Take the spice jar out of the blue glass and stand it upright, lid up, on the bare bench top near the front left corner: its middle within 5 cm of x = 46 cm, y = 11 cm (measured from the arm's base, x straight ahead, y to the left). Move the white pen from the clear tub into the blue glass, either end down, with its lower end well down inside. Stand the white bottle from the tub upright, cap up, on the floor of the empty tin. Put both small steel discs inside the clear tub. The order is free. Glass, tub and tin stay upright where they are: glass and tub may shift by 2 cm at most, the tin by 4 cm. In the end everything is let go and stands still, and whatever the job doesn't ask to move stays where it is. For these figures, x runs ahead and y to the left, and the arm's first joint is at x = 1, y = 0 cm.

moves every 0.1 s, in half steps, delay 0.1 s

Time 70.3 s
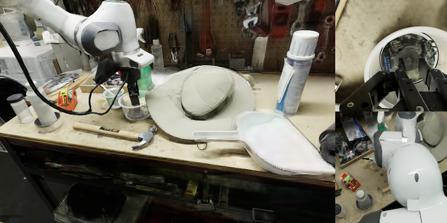C534 R461603405501600499482501598027e384480332

R499452498
R491414488500488500500
R477384474498478501500
R446378440495452503500
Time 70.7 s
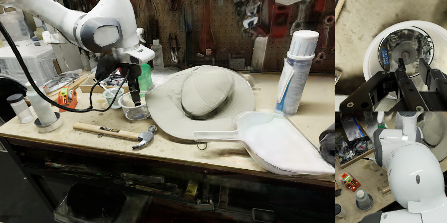C534 R462598406502600501479500598027e383479330

R421384408496432501500
R402430383494416501500
R387472367494408501500
R383520366494404499500
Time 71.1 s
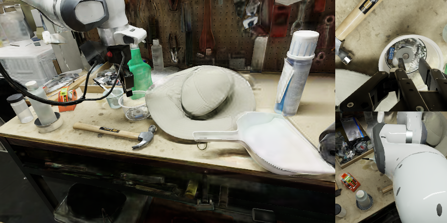C534 R453583397501600501444500583027e376470319

R388552373497404497500
R401570387499412496500
R411574397499422496500
R429562418499440496500
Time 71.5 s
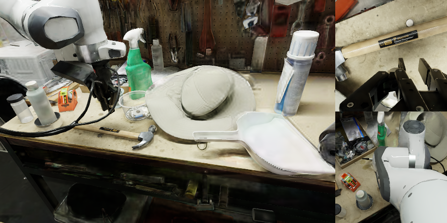C534 R441592384500600500416500554027e370465310

R444548433501456496500
R463522456501474494500
R478504472501484494500
R488490483501492494500
